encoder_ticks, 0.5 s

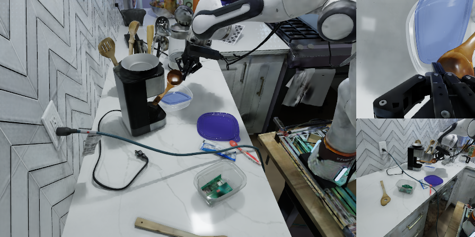R joints -22 16 -25 -105 28 129 26, 508 -440 106, 31 5 -95, 95 2 31, 3. Camera 730 491 688, -15 -74 -66, -98 21 0
1792,2230,1766,848,2371,3513,2346,3

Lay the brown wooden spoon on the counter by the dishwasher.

1795,2234,1764,847,2372,3517,2345,0
